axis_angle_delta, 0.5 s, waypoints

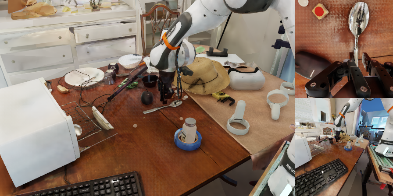R 609 -117 43, 4 7 -100, -90 43 -1, 23. Camera 4 642 694, 57 -61 -55, -73 -68 0

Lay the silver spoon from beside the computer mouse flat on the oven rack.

position: -0.3 0.3 -3.4; rotation: -0.04 0.16 0.99 3.6; gripper: 2.2
